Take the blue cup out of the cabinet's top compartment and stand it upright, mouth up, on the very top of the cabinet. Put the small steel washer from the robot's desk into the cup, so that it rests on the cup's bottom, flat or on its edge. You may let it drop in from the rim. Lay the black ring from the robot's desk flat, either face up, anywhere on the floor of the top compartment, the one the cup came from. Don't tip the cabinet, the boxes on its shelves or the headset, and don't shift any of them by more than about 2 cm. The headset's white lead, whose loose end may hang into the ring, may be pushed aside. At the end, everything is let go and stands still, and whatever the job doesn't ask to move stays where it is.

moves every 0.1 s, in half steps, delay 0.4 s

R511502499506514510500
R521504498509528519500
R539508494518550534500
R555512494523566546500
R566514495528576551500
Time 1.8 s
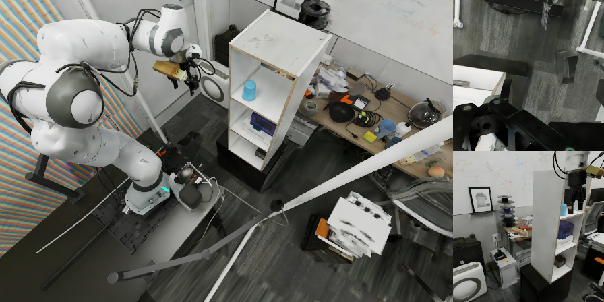C563 R451686423494599485413502549088e408583329

R569514496529580553500
R569514498528580555500
R566514499528580555500
R568514500530582556500
R568512500531582554500
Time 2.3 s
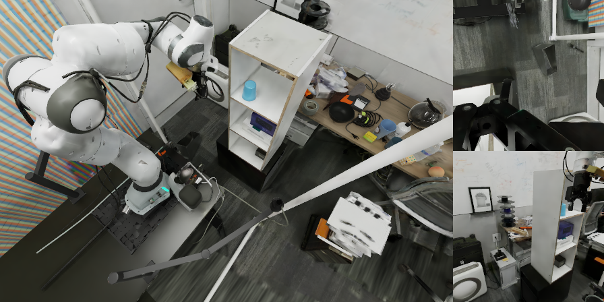C563 R460687421466594505441475577088e412582329

R573512499531582554500
R575510498529580553500
R579510499528580555500
R581510499528580555500
R585510500530580558500
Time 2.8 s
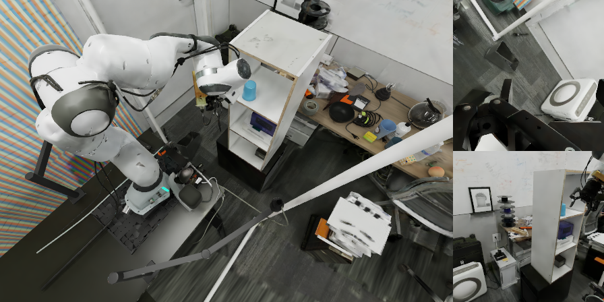C563 R472690420449573544500448586088e419583332

R587508499530580558500
R591508500530582558500
R596508499530582558500
R598506500531582560500
R600506498531582560500
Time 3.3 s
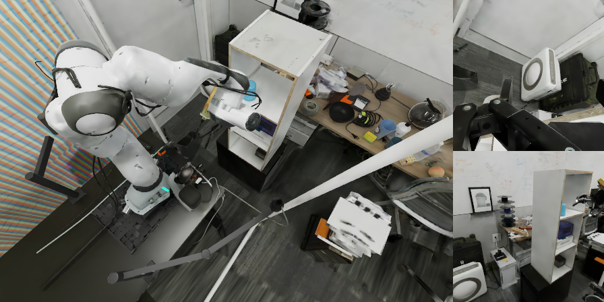C563 R487692420461546580558445560088e427584335

R602508497531582560500
R605508495532582558500
R595508493531574554500
R585506494528566549500
R563504498522550539500
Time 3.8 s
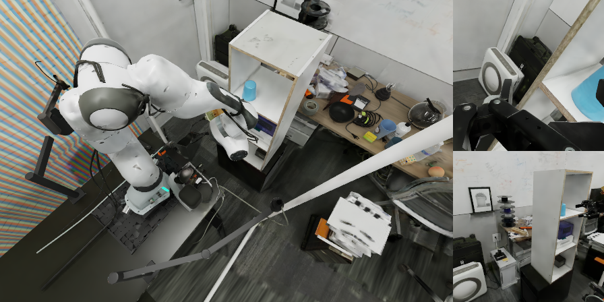C563 R505695421498522598593466510088e435585339

R547502502518538532500
R528500503511524522500
R516500502506514514500
R510500501504508509500
R506500500502506507500
